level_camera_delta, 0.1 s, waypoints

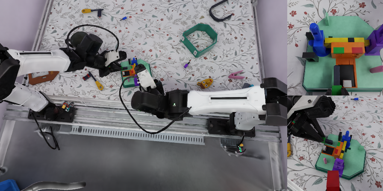R -5 692 275, -37 57 73, 89 -1 46, 5. L -110 792 389, 70 71 12, 17 0 -99, 10. Camera 854, 0 95 31, 100 -1 0

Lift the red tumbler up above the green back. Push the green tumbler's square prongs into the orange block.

R501503499499500499495 L505505500501500497490
